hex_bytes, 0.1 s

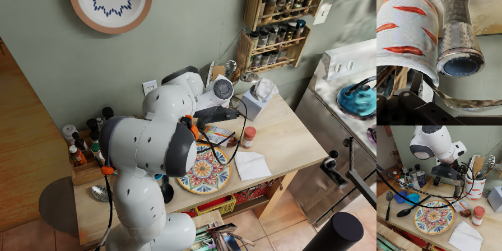R 76 898 830, -11 81 57, -98 0 -19, 88. Camera 1126, 0 79 61, 100 0 0

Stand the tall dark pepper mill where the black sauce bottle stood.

807807834800800800000
